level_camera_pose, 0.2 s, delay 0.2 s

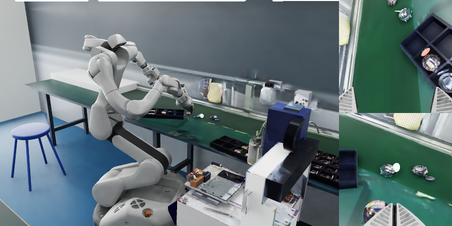R 145 685 1936, 37 67 64, 92 -19 -34, 2. L -38 643 2260, 61 79 8, -57 50 -65, 119. Camera 806, 0 34 94, 100 0 0
R536671734537567564592481466002 L490661815561579508443550435119

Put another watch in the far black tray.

R517671760527567569596482479000 L491661815
